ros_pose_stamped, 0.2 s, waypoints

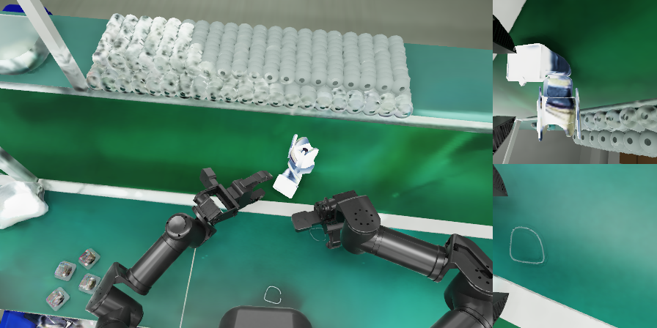R 418 -228 39, 0 -1 -100, 97 24 0, 94. L 553 -48 116, 51 -75 -42, 33 -28 90, 69. Camera 79 24 1096, 49 0 -87, -1 -100 0
right_pose: {position: {x: 0.4179, y: -0.2279, z: 0.0385}, orientation: {x: 0.616, y: 0.788, z: -0.003, w: 0.003}}
right_gripper: {position: 0.0944}
left_pose: {position: {x: 0.5531, y: -0.0480, z: 0.1159}, orientation: {x: 0.790, y: 0.295, z: 0.129, w: 0.522}}
left_gripper: {position: 0.0692}

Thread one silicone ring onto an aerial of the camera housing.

right_pose: {position: {x: 0.4180, y: -0.2270, z: 0.0351}, orientation: {x: 0.619, y: 0.785, z: -0.003, w: 0.003}}
right_gripper: {position: 0.0597}
left_pose: {position: {x: 0.5532, y: -0.0478, z: 0.1157}, orientation: {x: 0.790, y: 0.295, z: 0.128, w: 0.522}}
left_gripper: {position: 0.0695}
